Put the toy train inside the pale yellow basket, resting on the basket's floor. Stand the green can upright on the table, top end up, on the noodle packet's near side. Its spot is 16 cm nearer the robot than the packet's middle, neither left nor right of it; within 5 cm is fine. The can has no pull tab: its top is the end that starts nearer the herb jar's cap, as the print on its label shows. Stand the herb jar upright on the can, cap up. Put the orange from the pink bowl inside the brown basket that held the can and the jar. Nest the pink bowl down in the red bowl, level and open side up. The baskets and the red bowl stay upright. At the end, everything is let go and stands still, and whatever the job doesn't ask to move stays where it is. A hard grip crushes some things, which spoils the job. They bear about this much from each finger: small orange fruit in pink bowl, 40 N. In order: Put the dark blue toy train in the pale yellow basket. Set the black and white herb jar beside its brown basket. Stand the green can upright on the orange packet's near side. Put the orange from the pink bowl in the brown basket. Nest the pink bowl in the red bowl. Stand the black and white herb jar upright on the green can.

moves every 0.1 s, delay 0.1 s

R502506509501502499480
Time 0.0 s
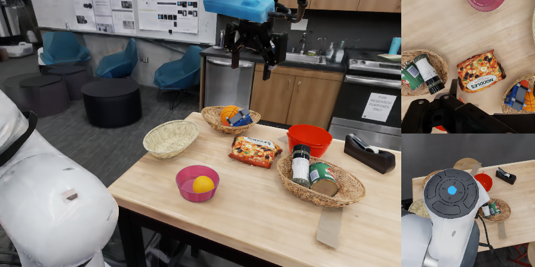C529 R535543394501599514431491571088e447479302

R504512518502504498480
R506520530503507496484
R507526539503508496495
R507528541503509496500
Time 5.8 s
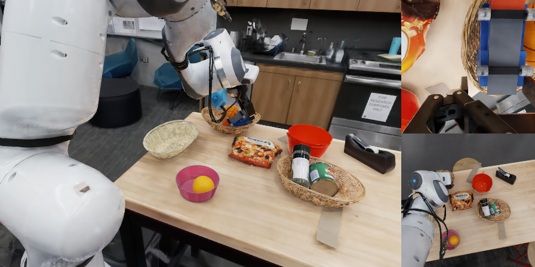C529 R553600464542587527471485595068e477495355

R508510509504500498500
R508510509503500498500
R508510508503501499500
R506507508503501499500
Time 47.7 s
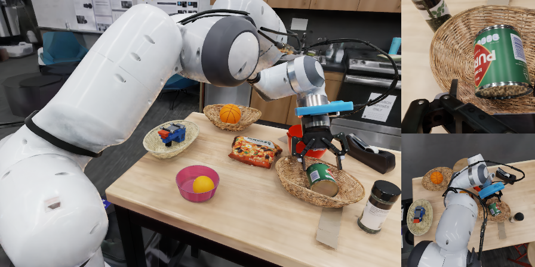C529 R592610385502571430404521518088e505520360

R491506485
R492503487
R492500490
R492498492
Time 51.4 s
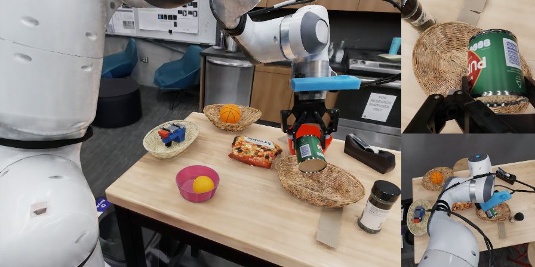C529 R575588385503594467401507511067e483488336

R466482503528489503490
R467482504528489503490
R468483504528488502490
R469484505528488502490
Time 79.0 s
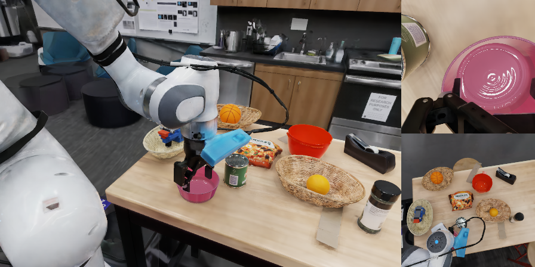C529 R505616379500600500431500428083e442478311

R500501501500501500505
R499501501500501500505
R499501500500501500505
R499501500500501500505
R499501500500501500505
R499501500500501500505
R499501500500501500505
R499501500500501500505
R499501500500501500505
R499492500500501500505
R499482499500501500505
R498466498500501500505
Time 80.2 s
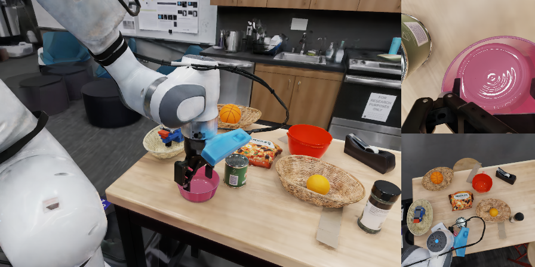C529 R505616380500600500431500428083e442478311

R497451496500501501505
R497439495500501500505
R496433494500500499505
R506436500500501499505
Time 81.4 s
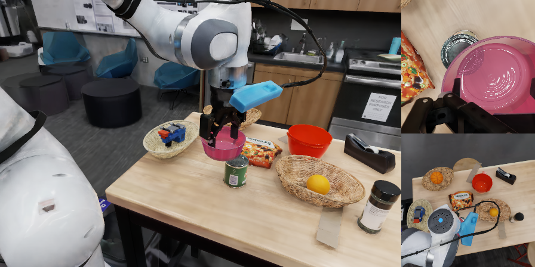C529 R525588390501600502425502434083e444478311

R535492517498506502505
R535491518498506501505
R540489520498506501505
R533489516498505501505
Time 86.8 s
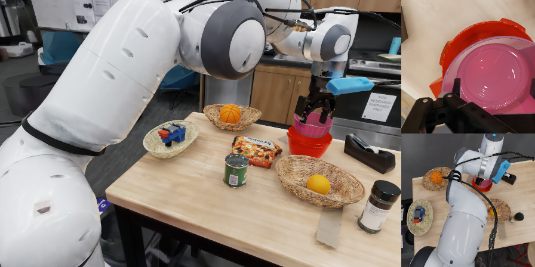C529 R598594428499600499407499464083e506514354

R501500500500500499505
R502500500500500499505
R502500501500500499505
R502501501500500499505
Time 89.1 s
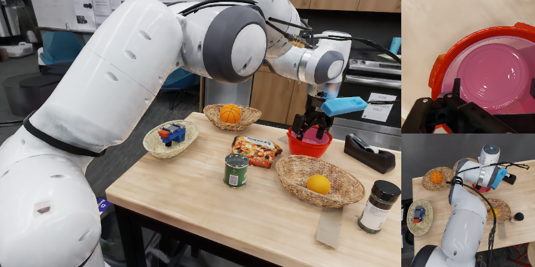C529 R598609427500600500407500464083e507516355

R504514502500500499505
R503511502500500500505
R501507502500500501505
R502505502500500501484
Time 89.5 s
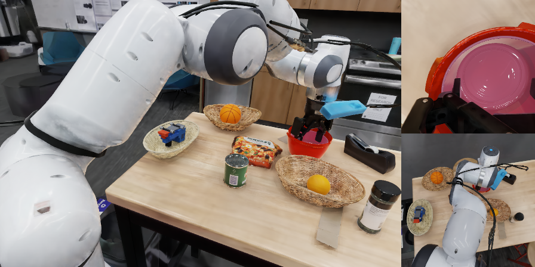C529 R598612427500600500407500464083e507517355

R502504502500500501484
R502504502500500501484
R502504502500500501493
R502504502
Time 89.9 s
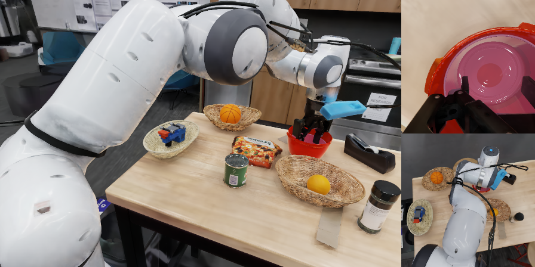C529 R598612427500600500407500464067e507517355

R502503502
R500500500
R500500500
hold
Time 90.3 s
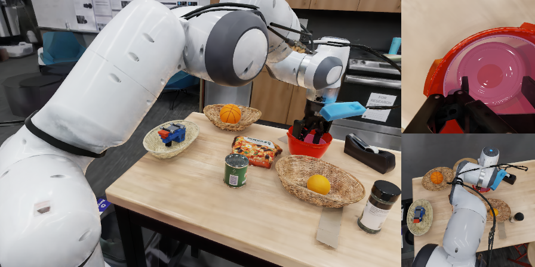C529 R598613427499600500407499464067e507517355

hold
R500490500
R500481500
R499467499
R498456499
R497448494
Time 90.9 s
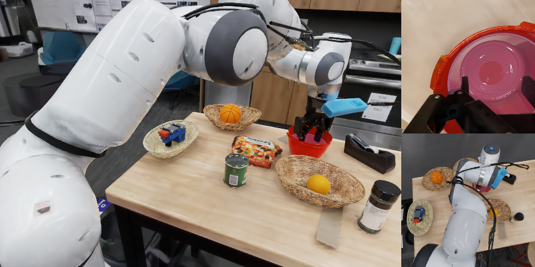C529 R599607428500600500407500464067e507516355

R497444490
R498452477500500500506
R499461466500500501506
R498474464500500501505
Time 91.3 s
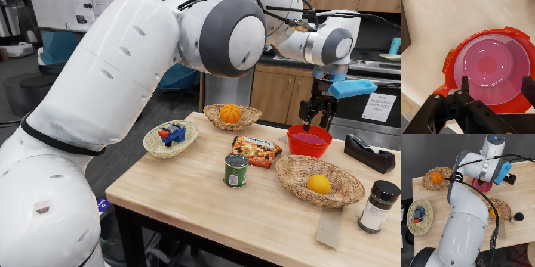C529 R601593425501600500407501464072e505512352

R496484456
R494489452
R493492451
R494493449
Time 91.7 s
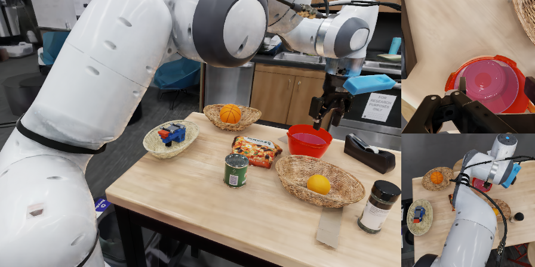C529 R603589413500600499407500464072e504507347

R494494449
R495495448
R494496447
R494496447
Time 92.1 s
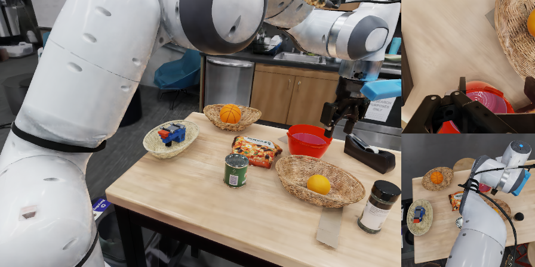C529 R605588398499600499407499464072e502502341

R494496447
R492496462
R492497463
R493497462
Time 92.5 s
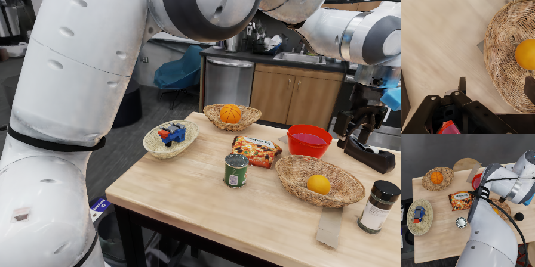C529 R606587385499600499407498464072e500498336

R495497455
R494498465
R494497462
R494497461503500498500
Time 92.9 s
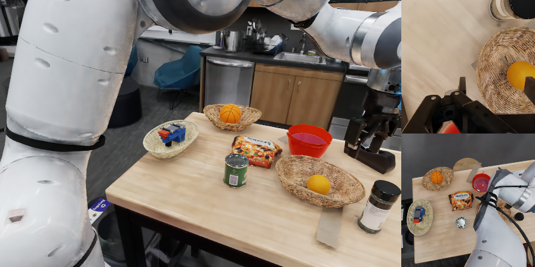C529 R607587374499600499407498464072e498496333

R495497458503500498500
R494498466503500498500
R493498468503500498500
R493498474503500498500
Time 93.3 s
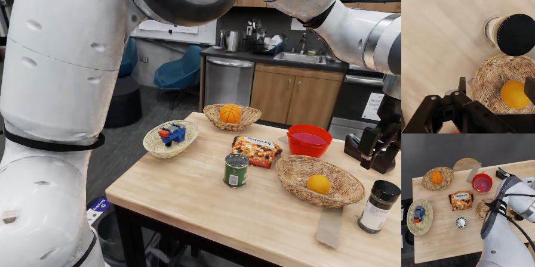C529 R609587363500600500407500464072e497494329

R492498476503499498500
R492498478502500498500
R492498481
R492498484
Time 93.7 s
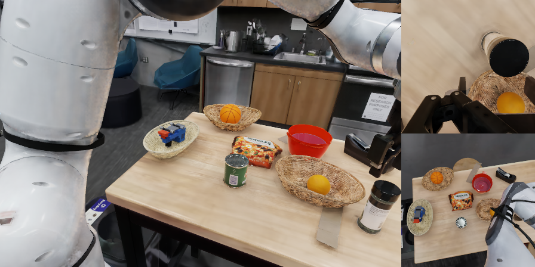C529 R610586357501600501407501463072e496493327

R492498487
R492498488
R493499488
R493499488
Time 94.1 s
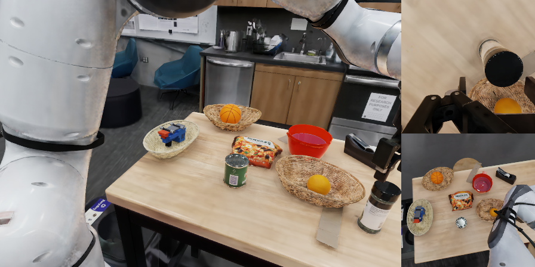C529 R610586353501600501407501463072e496492326

R493499490
R492498493500501500500
R491498496499501501500
R491498497
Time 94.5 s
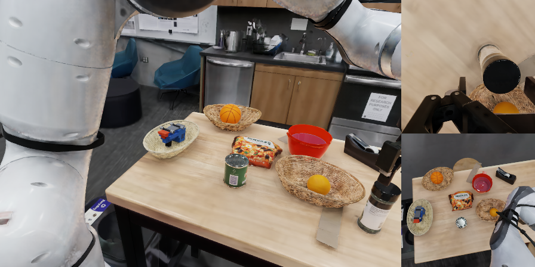C529 R610586351501600501407501463072e496492326

R491498497
R491498497
R491498497
R491498497
R491498497
R492498498
R494498498
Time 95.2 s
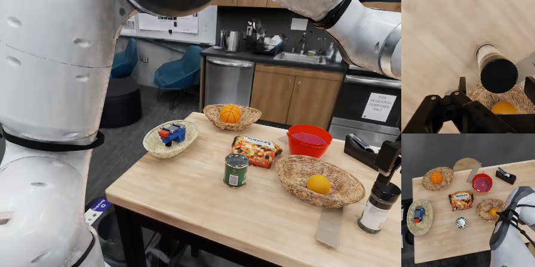C529 R609586351500600501407500463072e495492326

R496499498
R498500499
hold
hold
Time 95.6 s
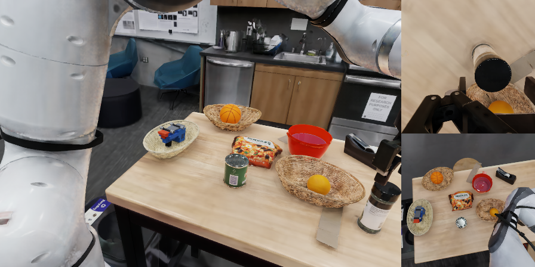C529 R607586351499600500407500464072e494491325

R502501501
R502500501
R502500500
R503500500
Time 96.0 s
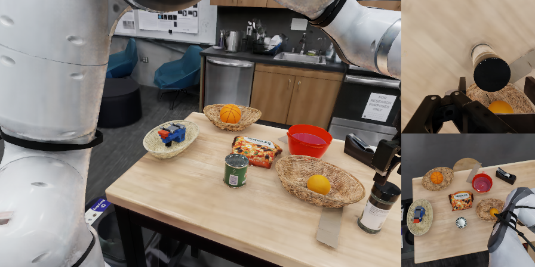C529 R607586351500600500407500464072e494491325

R503500500
R503500500
R502500500
R502500500
R502500501
R502500501
R502500501
R502500501
R502500500
R502508501
R502516502
R501527502
R500534502
R499532501
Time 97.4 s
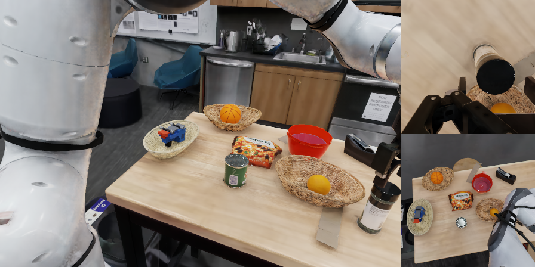C529 R608590351500600500407500464072e495492326

R499529501
R498524501
R498520501
R498517500
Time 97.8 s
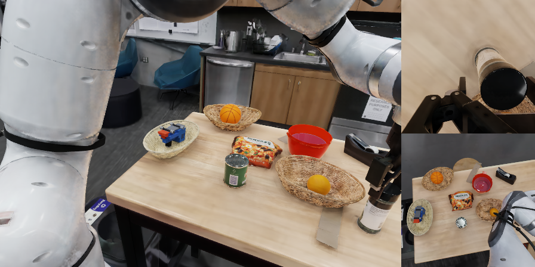C529 R608597351500600500407500464072e497493327

R498514500
R497513500
R497513501
R497514501
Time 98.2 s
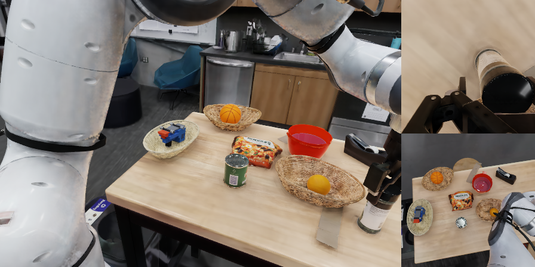C529 R608600351500600499407500464072e498494327

R498514501
R498511501
R498508501
R497506501500500500460
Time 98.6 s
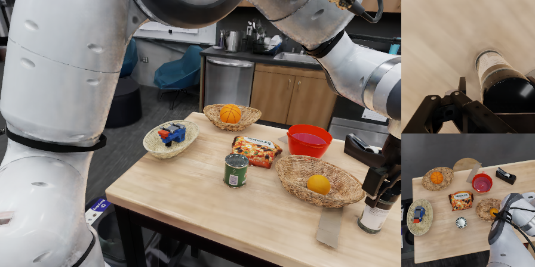C529 R608602351500600499407500464072e499494327

R497504501500500500460
R497504501500500500460
R498503500500501500460
R498503500500501500460
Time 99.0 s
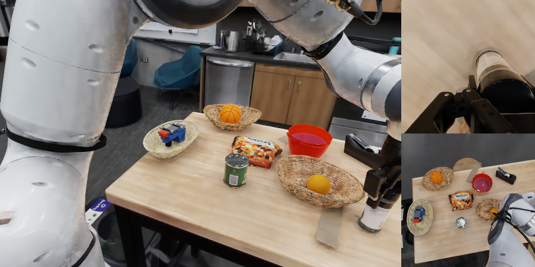C529 R608603351500600499407500464052e499495327

R498503499500501500460
R498503499500500500460
R498503499
R498503499
R498503499
R498503499
R498503499
R498503499
R498503499
R498503499
R498503499
R498503499
R498503499
R498503499
R497493499
R496483499
R495468499
R494453499
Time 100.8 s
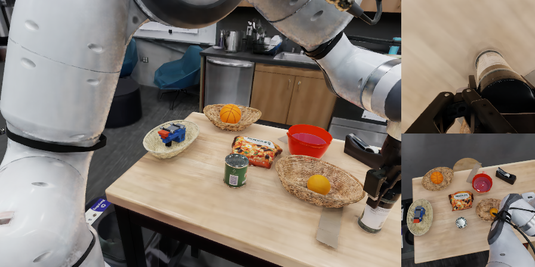C529 R608602352501600500407501464052e498494327

R488442501
R484436503
R474444509
R465455514
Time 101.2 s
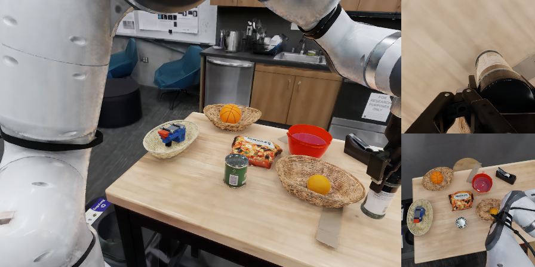C529 R606588353502600501407502464052e492490326

R462468515
R456478516
R452482516
R449483517
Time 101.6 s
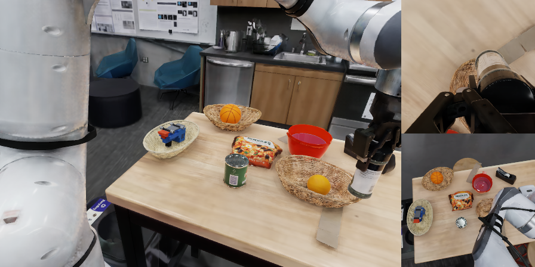C529 R596581360501600501407501464052e484486325

R460485510
R460485511
R459485511
R455486515
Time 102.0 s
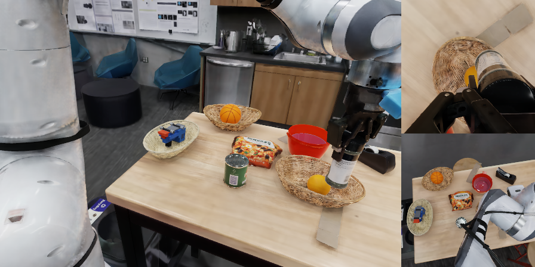C529 R586579365500600501407500464052e477483324

R461487512
R460486513
R459486514
R456486516
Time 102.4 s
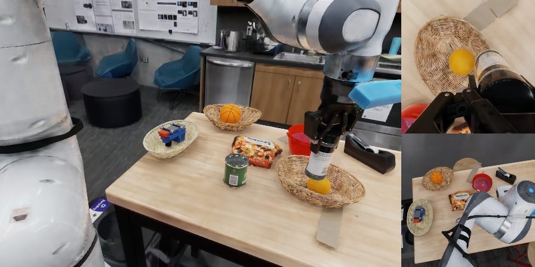C529 R575578371499600500407500464052e470480322

R463487512
R462487513
R460487513
R457486516
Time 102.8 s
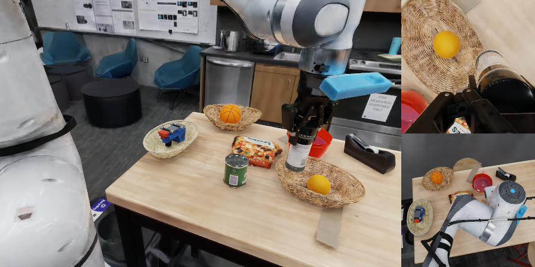C529 R564577376499600500407500464052e463479320

R464487513
R462487514
R460488514
R456488516
